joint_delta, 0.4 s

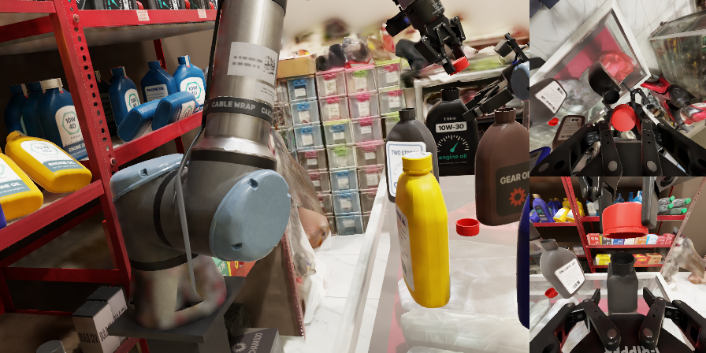R joints -69 -127 -100 -11 144 -53, 613 -59 141, 0 87 -50, 100 1 0, 85. L joints -107 -117 -73 -72 66 -69, 614 -49 258, 1 -43 -90, 77 -58 29, 47. Camera -555 -6 380, 89 35 -28, 32 -93 -16

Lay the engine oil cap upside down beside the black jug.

R490533505455511492499 L543519422586350711486
